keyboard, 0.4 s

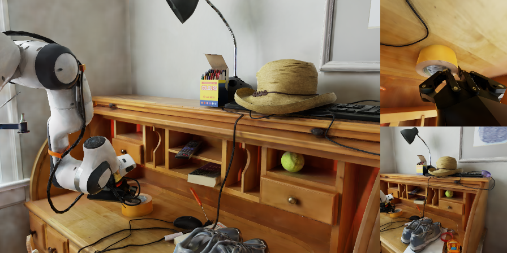R -249 491 1151, 15 81 57, -97 0 25, 25. Camera 528, 0 17 99, 100 0 0

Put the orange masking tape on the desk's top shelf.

> a10 r54 s11 e1 x25
